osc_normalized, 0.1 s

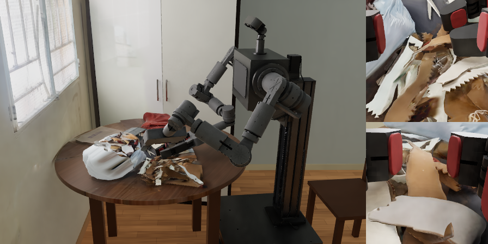R 496 -13 53, 90 37 -22, 32 -92 -23, 56. L 521 70 135, 15 -82 -56, -99 -15 -5, 106. Camera 561 1777 880, -10 -93 -34, -99 10 0

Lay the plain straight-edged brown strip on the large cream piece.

[0.005, -0.001, -0.018, 0.000, 0.000, 0.000, -0.03, 0.000, 0.000, 0.000, 0.000, 0.000, 0.000, -1.00]
